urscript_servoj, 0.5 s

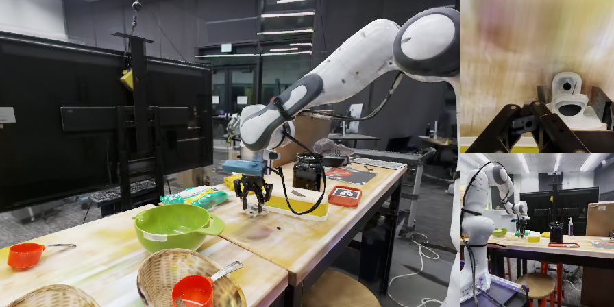R joints -1 9 8 -120 -1 128 76, 559 67 22, -3 1 -100, 93 37 -2, 53. Camera -24 605 361, 78 -59 -18, -60 -80 1
servoj([-0.0253, 0.1572, 0.1451, -2.0913, -0.0188, 2.2337, 1.3180])
rq_move(102)

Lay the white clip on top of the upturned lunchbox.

servoj([-0.0223, 0.1619, 0.1420, -2.1104, -0.0346, 2.2709, 1.3371])
rq_move(217)
